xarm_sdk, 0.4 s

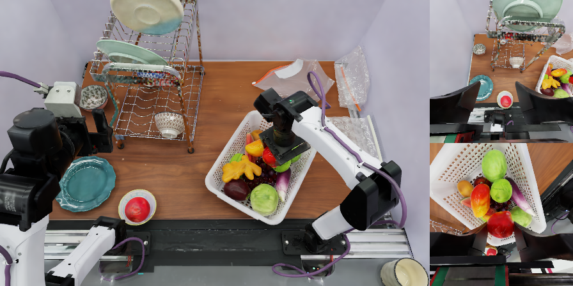R 228 -173 176, 15 -21 -97, -88 -47 -3, 58. L 185 295 388, 91 0 -42, -1 -100 -1, 86. Camera -171 13 954, 49 -1 -87, 0 -100 1
right.set_servo_cartesian([228.5, -173.1, 175.8, -178.2, -15.0, -62.1])
right.set_gripper_position(580)
left.set_servo_cartesian([185.3, 295.1, 387.6, -178.9, -64.9, -1.5])
left.set_gripper_position(850)

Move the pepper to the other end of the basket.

right.set_servo_cartesian([276.9, -170.6, 182.6, -180.3, -18.0, -43.2])
right.set_gripper_position(177)
